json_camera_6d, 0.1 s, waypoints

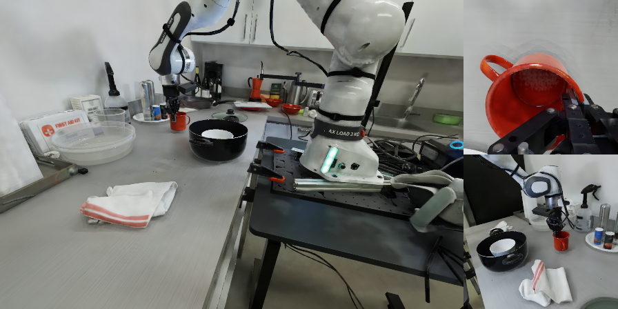R -286 -174 925, -4 88 48, -23 46 -86, 4. Camera 355, 7 -89 -45
{"arm": {"position": [-0.286, -0.174, 0.925], "rotation": [0.972, 0.149, -0.182, -0.231, 0.460, -0.857], "gripper": 0.004}}

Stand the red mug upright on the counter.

{"arm": {"position": [-0.289, -0.165, 0.929], "rotation": [0.971, 0.161, -0.179, -0.233, 0.449, -0.862], "gripper": 0.000}}
